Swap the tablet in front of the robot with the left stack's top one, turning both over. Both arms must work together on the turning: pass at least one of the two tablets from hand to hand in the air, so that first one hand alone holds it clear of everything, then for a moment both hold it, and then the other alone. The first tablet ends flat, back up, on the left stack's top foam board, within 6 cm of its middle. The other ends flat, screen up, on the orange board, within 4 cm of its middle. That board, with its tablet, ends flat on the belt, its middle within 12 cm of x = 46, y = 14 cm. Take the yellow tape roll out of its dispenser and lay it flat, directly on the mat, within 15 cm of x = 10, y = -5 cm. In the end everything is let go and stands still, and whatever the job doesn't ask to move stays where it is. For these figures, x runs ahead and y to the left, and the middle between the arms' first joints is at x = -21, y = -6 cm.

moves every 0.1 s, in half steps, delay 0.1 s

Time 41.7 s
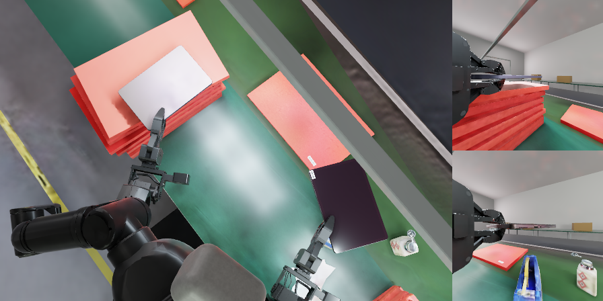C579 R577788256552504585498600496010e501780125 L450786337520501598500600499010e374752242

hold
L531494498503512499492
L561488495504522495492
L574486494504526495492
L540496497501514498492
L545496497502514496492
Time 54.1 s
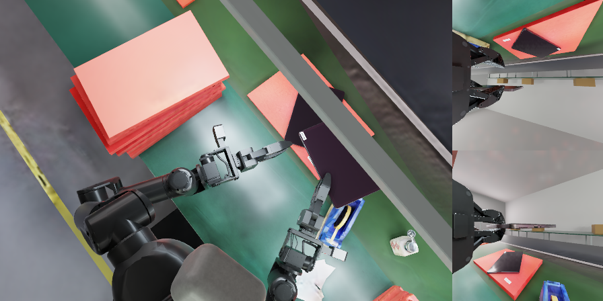C579 R574784288539501592499600499010e523786146 L549794310593510534509401505050e407782258

R501498520500498500491 L512476466502504494500
R500496522 L514472465503506493500
R502498516 L511482472502504494500
R501500513500498500491e526496506 L514490482
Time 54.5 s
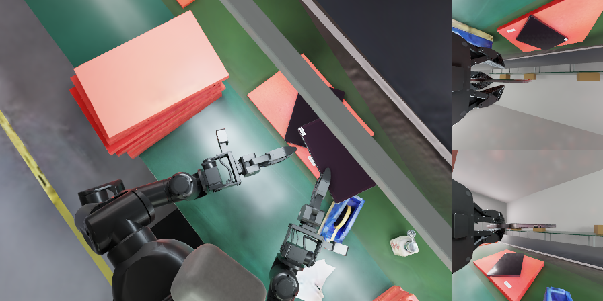C579 R574784291538501593499600499010e524786148 L551787305595504532504400502050e408782257

R502500512e528494505 L518498488500502500500
R502498512 L517502490501502498500
R500498511 L513508490
R501502507500498500491 L510510491501502503500e504500510
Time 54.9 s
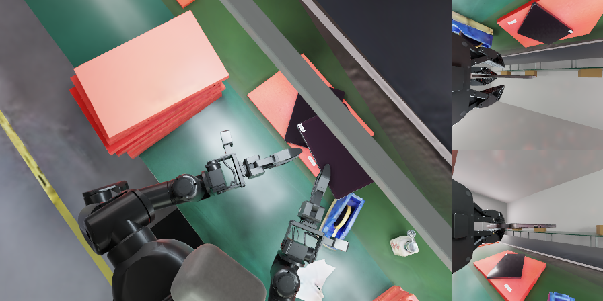C579 R574783294536501593499600499010e527786150 L554784303595500532500400500050e410783257

R504502506 L511508494e505500515
R504500506 L512508492499504502500
R504498506 L512510492
R503500503e522494500 L506514496
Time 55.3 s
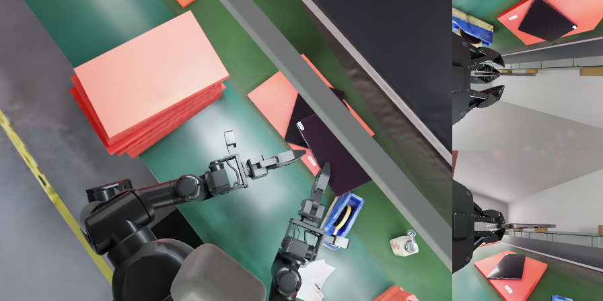C579 R574783296535501594499600500010e528786151 L557782302595498530498400500050e412784258

R504502502e520494498 L502516494
L498520495
L497518497
L499518497
